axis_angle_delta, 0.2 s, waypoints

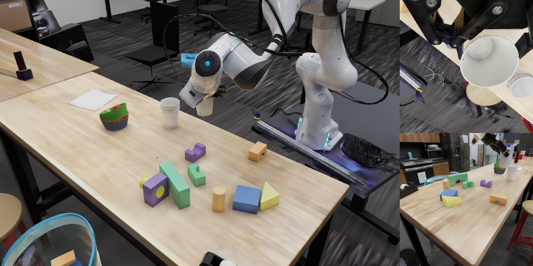R 476 -174 205, -45 -61 -66, 80 -60 1, 76. Camera 1161 683 745, -52 -67 -53, -79 62 0

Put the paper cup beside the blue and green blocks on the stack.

position: 1.0 -7.9 -0.3; rotation: 0.57 0.04 0.82 1.8; gripper: 7.5
